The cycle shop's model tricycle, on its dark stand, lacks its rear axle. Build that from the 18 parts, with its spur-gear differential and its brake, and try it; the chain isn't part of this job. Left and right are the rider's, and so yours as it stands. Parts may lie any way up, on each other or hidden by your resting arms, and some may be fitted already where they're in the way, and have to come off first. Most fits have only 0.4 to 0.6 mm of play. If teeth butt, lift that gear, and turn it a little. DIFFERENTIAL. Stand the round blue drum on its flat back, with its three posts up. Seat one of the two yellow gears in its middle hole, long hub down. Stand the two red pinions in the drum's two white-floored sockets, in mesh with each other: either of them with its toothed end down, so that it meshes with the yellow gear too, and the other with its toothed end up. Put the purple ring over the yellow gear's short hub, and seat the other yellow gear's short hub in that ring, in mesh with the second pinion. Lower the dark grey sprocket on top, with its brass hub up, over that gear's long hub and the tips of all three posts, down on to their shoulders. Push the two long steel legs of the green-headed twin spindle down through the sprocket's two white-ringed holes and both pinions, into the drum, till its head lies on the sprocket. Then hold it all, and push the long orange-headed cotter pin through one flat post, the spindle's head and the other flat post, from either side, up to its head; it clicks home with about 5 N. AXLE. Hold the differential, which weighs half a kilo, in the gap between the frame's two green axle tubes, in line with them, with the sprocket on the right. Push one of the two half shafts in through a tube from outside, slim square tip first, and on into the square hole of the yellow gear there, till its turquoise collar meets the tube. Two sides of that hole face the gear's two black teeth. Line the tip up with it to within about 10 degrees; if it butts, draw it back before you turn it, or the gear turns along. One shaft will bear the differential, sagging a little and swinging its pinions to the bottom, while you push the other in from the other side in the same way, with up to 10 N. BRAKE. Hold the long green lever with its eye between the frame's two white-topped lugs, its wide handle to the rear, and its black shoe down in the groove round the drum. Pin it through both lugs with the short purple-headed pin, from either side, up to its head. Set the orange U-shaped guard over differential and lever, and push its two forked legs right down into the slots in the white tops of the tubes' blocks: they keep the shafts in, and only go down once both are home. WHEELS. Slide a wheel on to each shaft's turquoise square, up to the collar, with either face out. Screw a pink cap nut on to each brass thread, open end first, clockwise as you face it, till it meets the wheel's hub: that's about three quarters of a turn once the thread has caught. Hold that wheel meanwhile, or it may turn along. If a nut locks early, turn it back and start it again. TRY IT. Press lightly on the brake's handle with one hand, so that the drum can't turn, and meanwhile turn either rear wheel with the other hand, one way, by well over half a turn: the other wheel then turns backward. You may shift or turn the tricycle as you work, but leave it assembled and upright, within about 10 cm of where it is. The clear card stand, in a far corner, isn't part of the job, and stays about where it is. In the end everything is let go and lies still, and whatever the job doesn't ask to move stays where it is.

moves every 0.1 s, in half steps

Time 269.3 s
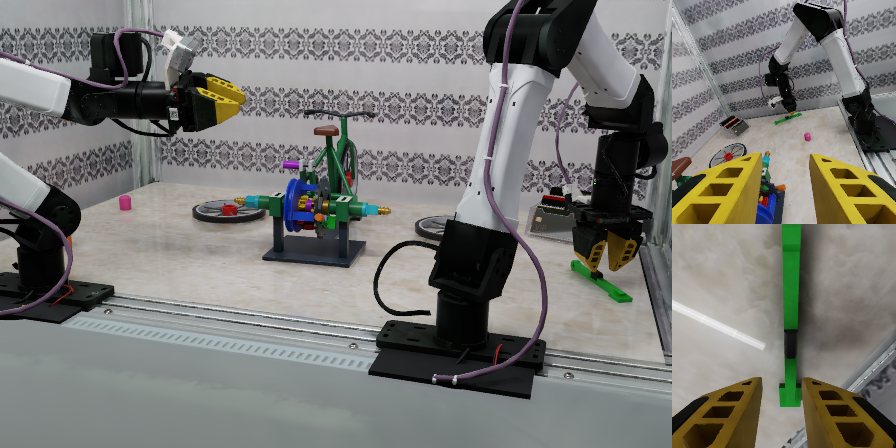C515 R602589520499600502598501518026 L467528533599501487487525404029

R517524507504498494500
R515522506
R512524504
R511528502502498499500
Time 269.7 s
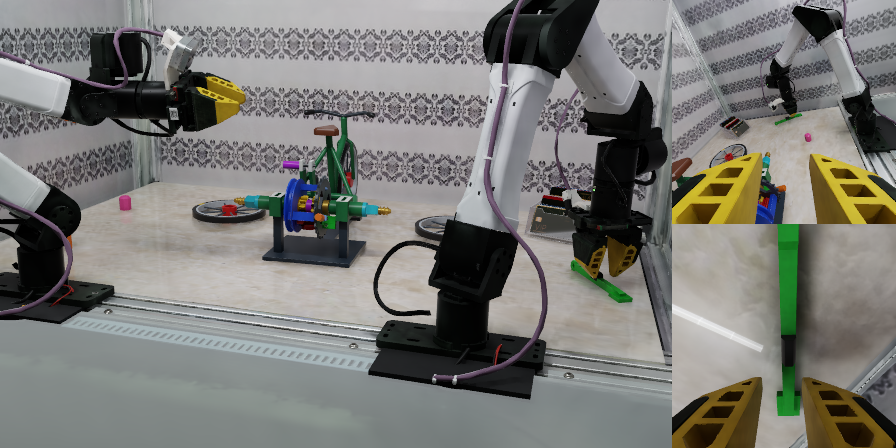C515 R602591520500600503598500518026 L467528533599501487487525404029

R510528503
R510528503
R509522501
R510516503
